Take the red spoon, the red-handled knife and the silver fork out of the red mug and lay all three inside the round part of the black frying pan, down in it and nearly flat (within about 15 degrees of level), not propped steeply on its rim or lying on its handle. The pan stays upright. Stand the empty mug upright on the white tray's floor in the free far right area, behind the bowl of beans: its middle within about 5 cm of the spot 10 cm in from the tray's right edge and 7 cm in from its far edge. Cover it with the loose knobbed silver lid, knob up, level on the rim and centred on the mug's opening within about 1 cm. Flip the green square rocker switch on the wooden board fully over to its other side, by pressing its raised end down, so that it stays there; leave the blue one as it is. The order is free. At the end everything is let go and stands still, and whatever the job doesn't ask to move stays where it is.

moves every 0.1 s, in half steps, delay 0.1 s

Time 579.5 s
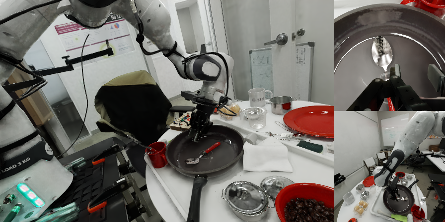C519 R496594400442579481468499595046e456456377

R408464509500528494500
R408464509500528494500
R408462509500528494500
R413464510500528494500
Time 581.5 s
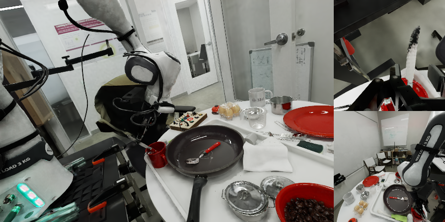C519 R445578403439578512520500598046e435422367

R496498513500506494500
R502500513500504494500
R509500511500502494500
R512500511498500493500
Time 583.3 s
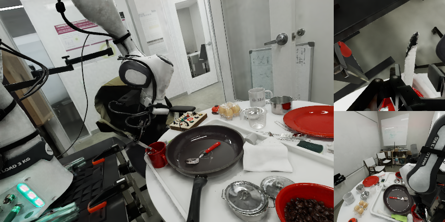C519 R441581405442581511520501598046e434422368

R478542504
R490528505
R497518506507500501460
R500512508507500501460
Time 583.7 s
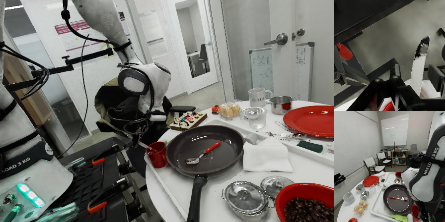C519 R437586405441580509518503598044e436425371

R499512507507500501460
R499512507506500503468
R499512504504500501478
R500512503503500500484
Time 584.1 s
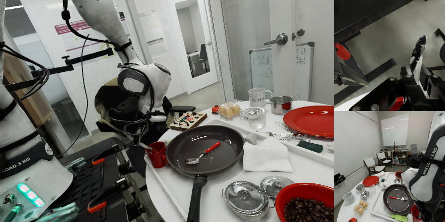C519 R437586405441580510519501598017e436425371

R500510503501500501484
R501510501501500501484
R501510501
R501510501
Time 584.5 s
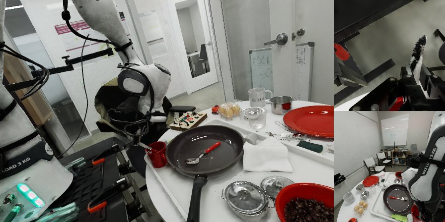C519 R437586406441580511519500598017e436426371

R501510501
R501510501
R496488502
R492468503
R476444505
R461420508
R449404502498500490490
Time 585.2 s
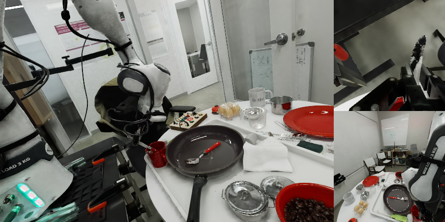C519 R436585406441580511518499598017e435424371

R443398494493502480490
R455406484491500465490
R470418473491498454490
R508438467494490456490
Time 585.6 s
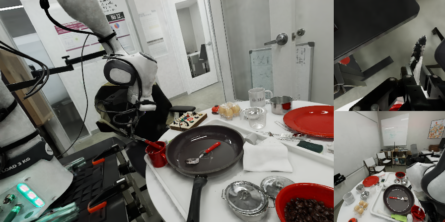C519 R432576408449585510517499599017e425416367

R543456461497484462490
R548470465497486473490
R565486467499484480490
R575496468499480483490
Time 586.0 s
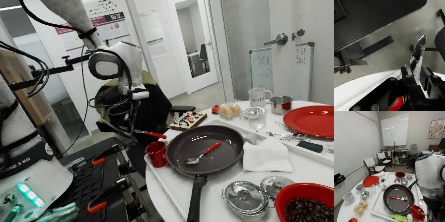C519 R437571406465593506508497600017e416410361

R585502472499476483490
R592512479502474483490
R595526481502472483490
R595536481501470484490
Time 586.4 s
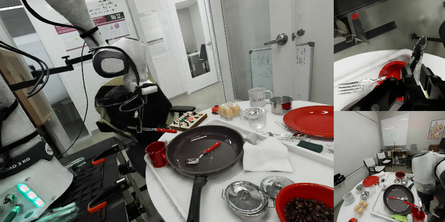C519 R448571403473596503497496600017e418411361

R593546482501470484490
R593552484501470484490
R593556484501470484490
R567542488499478489490
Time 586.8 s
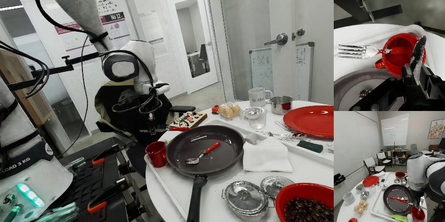C519 R461577401482598502482495598017e425415365

R569542490499478489490
R573544491501474487490
R584548490502470486490
R589554486502470486490
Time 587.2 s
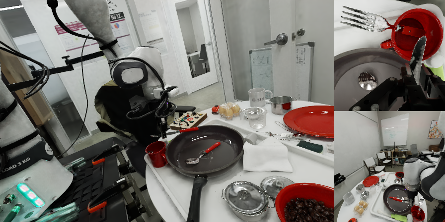C519 R471584400488599501471496596017e432421369

R591560486502470483490
R590564487502470483490
R569550493501476487490
R549556496501478490490
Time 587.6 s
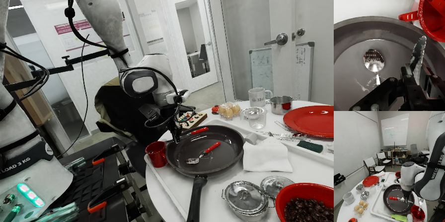C519 R483592398496600501458498591016e440428371

R535556500502480491490
R526556502502480491490
R520548502502484491490
R516540504503488494490
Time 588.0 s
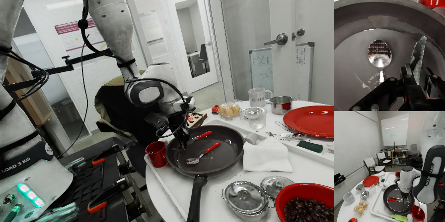C519 R488602396502600501449500586016e446437374

R513532506503492497490
R512524508504494498490
R512520508
R510516507
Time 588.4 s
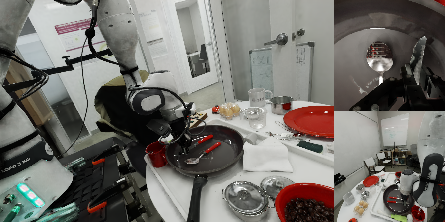C519 R488607397503600501447500585016e449442375

R510516507
R509516505
R509512505
R509506505
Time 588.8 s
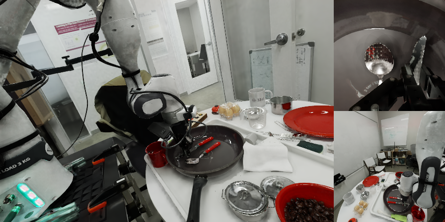C519 R488609397503600501447500585016e451444375

R509502505
R507500504
R507498504
R506498503
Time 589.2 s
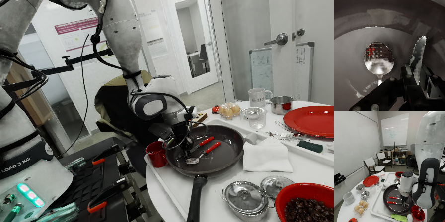C519 R489610397503600502446500584017e451445375

hold
hold
hold
hold
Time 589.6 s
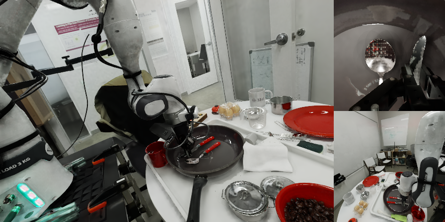C519 R489610397503600503446499584016e452445374

hold
hold
hold
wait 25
R500500497499500499515
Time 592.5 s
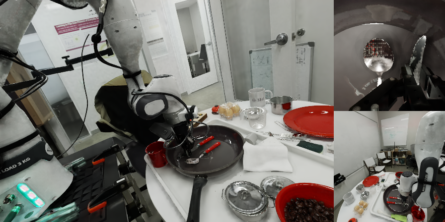C519 R489610398503600503446499584016e452445374

R500500497499500499515
R499500499499500499515
R499498499500500500507
R497472497496494502515
